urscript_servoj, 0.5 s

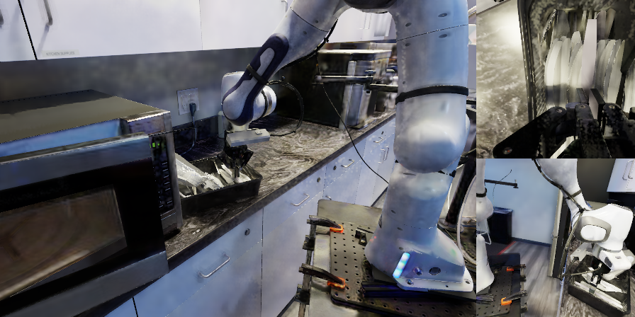R joints -25 15 2 -132 -1 147 25, 487 -206 51, 0 2 -100, 75 66 1, 10. Camera 232 618 497, 26 -87 -41, -96 -28 -1
servoj([-0.4347, 0.2589, 0.0270, -2.3019, -0.0126, 2.5657, 0.4386])
rq_move(227)

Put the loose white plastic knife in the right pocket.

servoj([-0.4337, 0.2492, 0.0243, -2.3018, -0.0404, 2.5656, 0.4588])
rq_move(255)
